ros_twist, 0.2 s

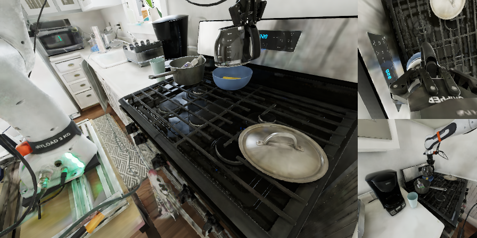R 671 -178 254, -7 -17 -98, -97 25 2, 31. Camera 128 -499 363, 42 66 -62, 78 -61 -12

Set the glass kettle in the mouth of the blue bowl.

twist: {linear: {x: 0.001, y: 0.003, z: -0.012}, angular: {x: 0.00, y: 0.00, z: 0.00}}
gripper: {position: 0.000}
